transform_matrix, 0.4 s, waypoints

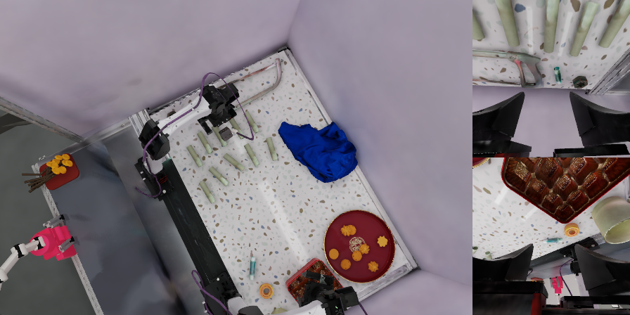R 279 -391 164, -2 1 -100, -70 -71 1, 84. L 343 376 138, -4 0 -100, -100 -8 4, 89. Camera 219 -13 1434, 9 13 -99, 84 -54 0
right matrix: 0.711 -0.703 -0.019 0.279 -0.703 -0.711 0.010 -0.391 -0.021 0.006 -1.000 0.164; gripper: 0.084
left matrix: 0.078 -0.996 -0.045 0.343 -0.997 -0.078 -0.003 0.376 -0.001 0.045 -0.999 0.138; gripper: 0.089

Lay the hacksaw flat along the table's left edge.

left matrix: 0.098 -0.995 -0.010 0.347 -0.995 -0.098 -0.002 0.373 0.001 0.010 -1.000 0.137
